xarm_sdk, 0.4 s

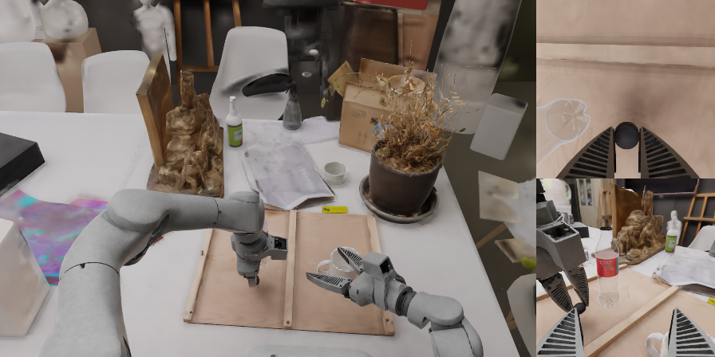R 573 -92 161, 68 66 -33, 70 -71 1, 110. L 600 101 49, 21 -1 -98, -98 -4 -21, 29. Camera -173 28 1082, 76 3 -65, 4 -100 0
right.set_servo_cartesian([572.7, -91.9, 160.8, 177.7, -70.8, 46.8])
right.set_gripper_position(777)
left.set_servo_cartesian([600.4, 101.3, 49.3, -168.2, -1.1, -87.8])
left.set_gripper_position(206)

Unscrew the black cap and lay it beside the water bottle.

right.set_servo_cartesian([563.9, -99.0, 158.7, 178.1, -70.3, 46.9])
right.set_gripper_position(781)
left.set_servo_cartesian([598.3, 98.9, 28.5, -168.5, -1.2, -87.8])
left.set_gripper_position(0)
